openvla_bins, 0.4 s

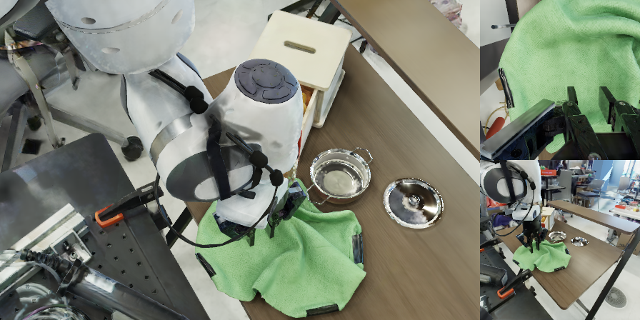R 30 112 923, 0 58 82, 91 -35 24, 25. Camera 862, 0 -57 -82

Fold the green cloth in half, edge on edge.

118 137 138 128 128 128 78
